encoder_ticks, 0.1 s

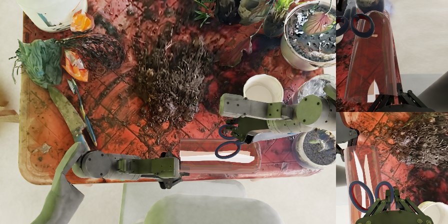R joints 53 61 -74 -119 32 40 41, 302 -72 133, 2 56 -83, 100 -4 0, 7. L joints 27 34 16 -121 7 12 -59, 191 21 58, 4 -83 -55, -100 -6 1, 5. Camera 122 60 1108, 20 2 -98, 8 -100 0
2645,2743,1202,689,2409,2507,2520,7,2354,2439,2230,672,2124,2190,1379,5

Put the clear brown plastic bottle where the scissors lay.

2643,2741,1200,691,2407,2504,2519,0,2435,2502,2106,687,2046,2110,1364,0
